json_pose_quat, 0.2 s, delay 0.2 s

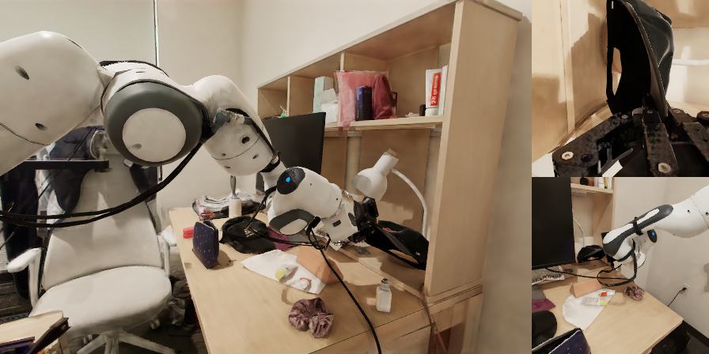R 879 -85 179, 89 -7 -46, 45 -4 89, 7. Camera 225 -489 418, 55 82 -14, 83 -56 2
{"arm": {"position": [0.879, -0.085, 0.179], "rotation": [0.382, 0.628, 0.578, 0.355], "gripper": 0.007}}

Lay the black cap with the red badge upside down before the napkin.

{"arm": {"position": [0.837, -0.076, 0.196], "rotation": [0.377, 0.626, 0.587, 0.349], "gripper": 0.000}}
